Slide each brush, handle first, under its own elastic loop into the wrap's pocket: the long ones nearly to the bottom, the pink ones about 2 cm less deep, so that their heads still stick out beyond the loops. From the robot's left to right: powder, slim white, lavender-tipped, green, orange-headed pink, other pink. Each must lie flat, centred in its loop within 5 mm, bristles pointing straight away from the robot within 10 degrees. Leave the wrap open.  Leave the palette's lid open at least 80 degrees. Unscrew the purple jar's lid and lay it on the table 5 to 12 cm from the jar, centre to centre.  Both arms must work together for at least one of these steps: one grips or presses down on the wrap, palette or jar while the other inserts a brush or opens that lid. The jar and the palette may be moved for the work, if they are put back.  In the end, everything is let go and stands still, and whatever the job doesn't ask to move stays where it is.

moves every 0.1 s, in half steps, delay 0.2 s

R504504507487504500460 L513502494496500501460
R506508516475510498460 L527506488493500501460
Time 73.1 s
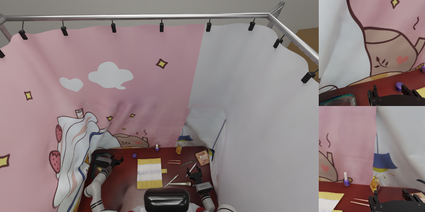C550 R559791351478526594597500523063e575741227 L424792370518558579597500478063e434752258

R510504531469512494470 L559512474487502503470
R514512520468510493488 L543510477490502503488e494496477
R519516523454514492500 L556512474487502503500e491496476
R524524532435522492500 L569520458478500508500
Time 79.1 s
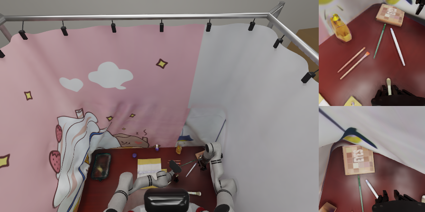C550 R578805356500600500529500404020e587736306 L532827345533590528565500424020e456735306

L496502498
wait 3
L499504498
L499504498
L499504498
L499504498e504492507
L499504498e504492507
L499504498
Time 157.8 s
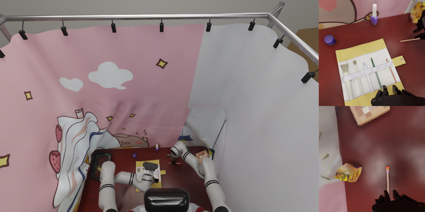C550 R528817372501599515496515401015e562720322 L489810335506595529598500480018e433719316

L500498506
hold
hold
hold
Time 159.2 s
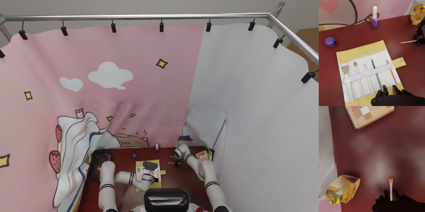C550 R534826372500599516496516401014e563724320 L489810336506595530598500480018e432718316

R500508497
R497504497500500500490
R497504497500500500491
R502504496
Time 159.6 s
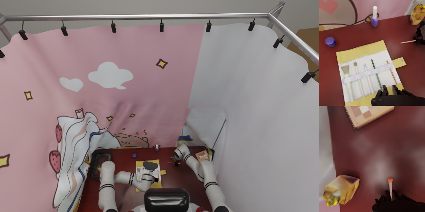C550 R534828372501599516496516401006e562724320 L489810336506595530598500480018e432718316

R502504496
R502488496
R502470496
R505462503
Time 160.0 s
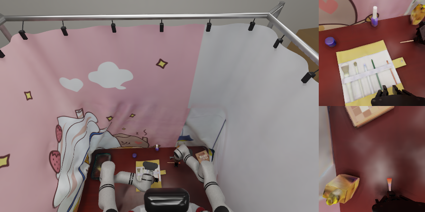C550 R533827372500599516496516401000e562724320 L489810336506595530598500480018e432718316

R509462505
R507478502
R507494502
R506500500
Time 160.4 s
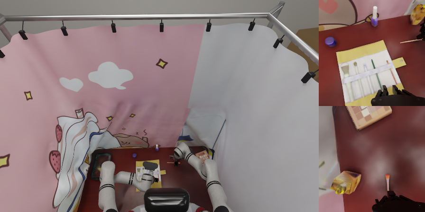C550 R533821372500599516496516401000e566722321 L489810336506595530598500480018e432718316

hold
hold
hold
hold
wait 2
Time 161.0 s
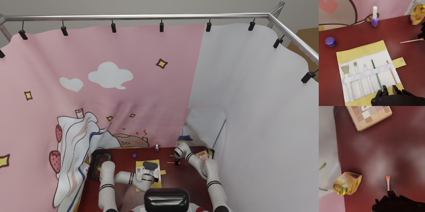C550 R534820372501599516496516401000e567722321 L489810336506595530598500480018e432718316

hold
R500508500500500500515
R500518500500500500515
R497526500500500500512
R494528500
R492522499
R489518499
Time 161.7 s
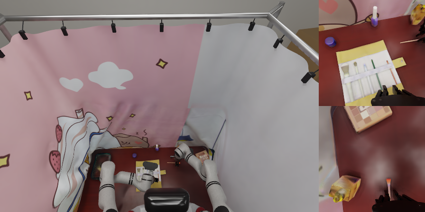C550 R535824372502599515495515401015e565723321 L489810336506595530598500480018e432718316

R490510501
R492502499
R492500499
R494500500
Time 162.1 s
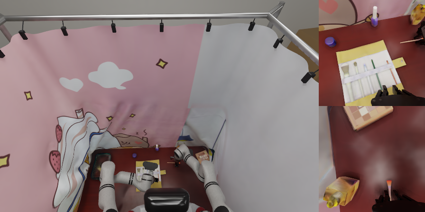C550 R535827372502599515495515401015e562724320 L489810336506595530598500480018e432718316

hold
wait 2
R497502500
R497504500
hold
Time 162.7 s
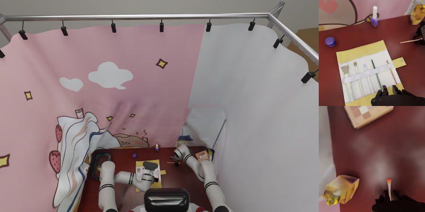C550 R534827372501599516495516401015e562724320 L489810336506595530598500480018e432718316

hold
hold
hold
R499502498500500500495
